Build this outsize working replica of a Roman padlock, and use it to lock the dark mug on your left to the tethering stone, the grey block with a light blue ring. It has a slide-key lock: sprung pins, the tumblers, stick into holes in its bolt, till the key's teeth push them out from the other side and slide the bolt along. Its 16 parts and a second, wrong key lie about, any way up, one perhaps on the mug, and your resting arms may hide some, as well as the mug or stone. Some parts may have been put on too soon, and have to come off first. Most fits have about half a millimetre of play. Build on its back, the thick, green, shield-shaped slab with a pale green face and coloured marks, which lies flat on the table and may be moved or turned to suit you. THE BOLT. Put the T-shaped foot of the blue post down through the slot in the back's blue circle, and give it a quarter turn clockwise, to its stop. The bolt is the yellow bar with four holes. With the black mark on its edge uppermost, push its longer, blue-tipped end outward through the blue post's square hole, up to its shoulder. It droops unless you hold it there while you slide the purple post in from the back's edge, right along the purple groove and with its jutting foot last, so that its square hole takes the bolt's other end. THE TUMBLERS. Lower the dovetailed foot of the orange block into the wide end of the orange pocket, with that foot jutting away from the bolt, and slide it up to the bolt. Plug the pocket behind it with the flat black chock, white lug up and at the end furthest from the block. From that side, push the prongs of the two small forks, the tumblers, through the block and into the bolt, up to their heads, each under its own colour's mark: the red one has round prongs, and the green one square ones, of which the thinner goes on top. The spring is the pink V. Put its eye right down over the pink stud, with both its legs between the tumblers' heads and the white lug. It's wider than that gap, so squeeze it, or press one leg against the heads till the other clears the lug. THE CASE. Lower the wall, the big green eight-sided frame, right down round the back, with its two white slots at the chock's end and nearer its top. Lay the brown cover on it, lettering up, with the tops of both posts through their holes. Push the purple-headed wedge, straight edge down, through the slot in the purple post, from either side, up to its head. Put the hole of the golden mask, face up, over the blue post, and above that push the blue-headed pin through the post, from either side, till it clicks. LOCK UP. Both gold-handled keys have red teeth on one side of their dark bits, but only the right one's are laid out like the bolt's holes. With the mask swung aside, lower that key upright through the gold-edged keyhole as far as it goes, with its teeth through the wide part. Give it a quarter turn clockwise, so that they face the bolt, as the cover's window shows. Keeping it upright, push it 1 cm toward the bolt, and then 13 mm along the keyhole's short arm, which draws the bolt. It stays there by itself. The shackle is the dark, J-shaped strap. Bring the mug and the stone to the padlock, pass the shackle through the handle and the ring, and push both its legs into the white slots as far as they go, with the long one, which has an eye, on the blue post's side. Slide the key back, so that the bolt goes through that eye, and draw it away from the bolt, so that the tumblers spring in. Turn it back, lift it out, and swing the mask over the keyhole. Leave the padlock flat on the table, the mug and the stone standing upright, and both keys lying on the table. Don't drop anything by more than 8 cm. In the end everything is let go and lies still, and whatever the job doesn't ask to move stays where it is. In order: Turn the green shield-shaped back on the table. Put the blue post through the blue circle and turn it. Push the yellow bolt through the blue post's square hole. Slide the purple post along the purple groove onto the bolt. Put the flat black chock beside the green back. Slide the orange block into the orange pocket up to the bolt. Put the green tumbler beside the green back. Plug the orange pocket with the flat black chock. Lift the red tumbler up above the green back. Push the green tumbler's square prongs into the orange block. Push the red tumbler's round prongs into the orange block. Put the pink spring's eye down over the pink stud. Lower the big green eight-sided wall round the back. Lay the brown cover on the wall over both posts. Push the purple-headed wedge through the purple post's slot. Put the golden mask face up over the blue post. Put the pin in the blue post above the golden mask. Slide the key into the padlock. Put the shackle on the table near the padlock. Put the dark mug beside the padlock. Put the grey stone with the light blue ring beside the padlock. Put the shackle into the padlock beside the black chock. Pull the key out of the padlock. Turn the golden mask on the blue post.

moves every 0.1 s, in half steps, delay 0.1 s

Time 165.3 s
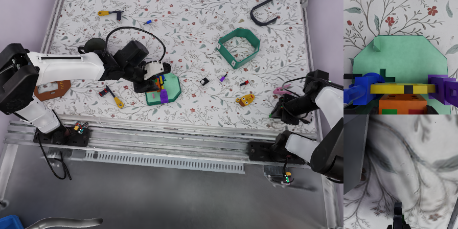C571 R595710322475597505479500402010 L483700351556582510519499402044

L504502502
L506502502
L508502504
L508502504
L508502504
L508502504
L508502504
L508502502
L504502502
hold
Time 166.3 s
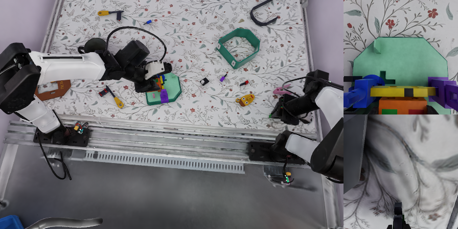C571 R595710322475597505479500402010 L484701352557581510519499402044

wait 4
L498504500
L496504500502502502490
L496504500502502502514
L496506500502502502506
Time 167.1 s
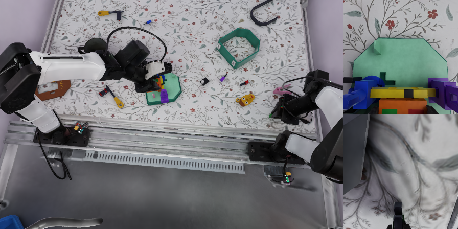C571 R595710322475597505479500402010 L485701352557581510519499402044

L496506500
L473528486495500514500
L457546479489498521500
L457546479489498523500
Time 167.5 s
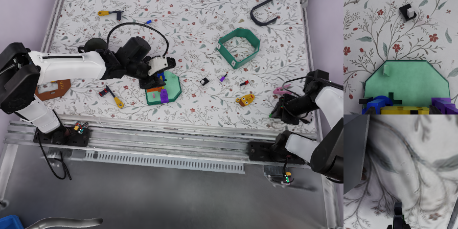C571 R595710322475597505479500402010 L490695354564575514518503402050

L457546479489498523500
L459544480489498521500
L465536482491498519500
L475524487493500512500
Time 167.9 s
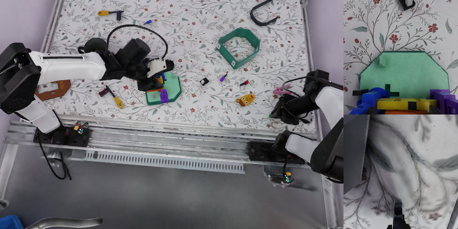C571 R595710322475597505479500402010 L486699352560579512518501402050

L486514495496500508500
L494506498
hold
hold
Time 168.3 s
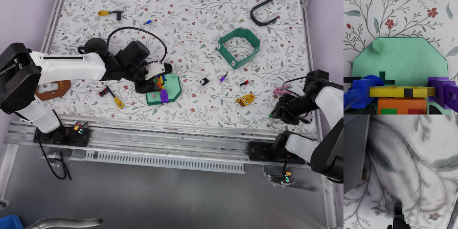C571 R595710322475597505479500402010 L484701351556582511518500402050

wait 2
L494488502
L486478501
L476458499
L470436496
